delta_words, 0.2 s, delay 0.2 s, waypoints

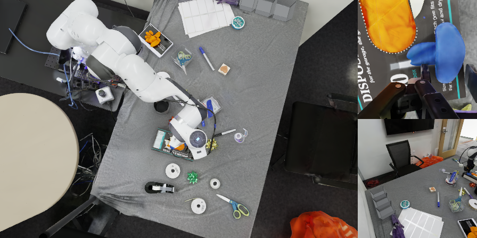R 68 1241 33, -1 100 1, 47 0 88, 43. Camera 1312, 0 99 12, 100 0 0

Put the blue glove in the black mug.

R right 3 down 4 near 1 tipright 1 close 1
